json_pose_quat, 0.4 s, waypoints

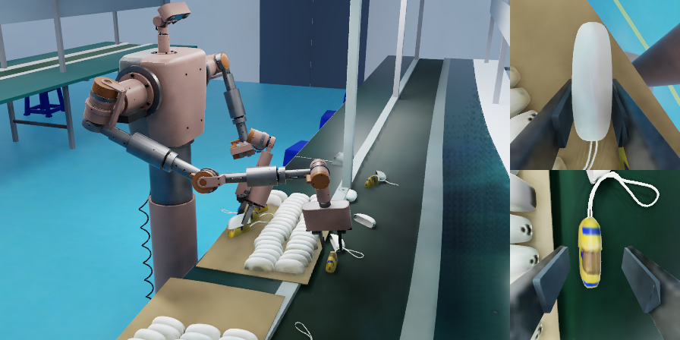R 643 -122 51, 15 19 -97, 98 9 17, 47. L 299 -39 52, -23 -42 -88, -87 50 -2, 26. Camera 943 -1677 883, -32 88 -34, 94 34 0
{"right": {"position": [0.643, -0.122, 0.051], "rotation": [0.009, -0.665, -0.737, -0.120], "gripper": 0.047}, "left": {"position": [0.299, -0.039, 0.052], "rotation": [0.210, 0.482, -0.840, 0.131], "gripper": 0.026}}

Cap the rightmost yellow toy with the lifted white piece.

{"right": {"rotation": [0.008, -0.665, -0.737, -0.120], "gripper": 0.046}, "left": {"position": [0.299, -0.039, 0.048], "rotation": [0.204, 0.487, -0.839, 0.131], "gripper": 0.000}}
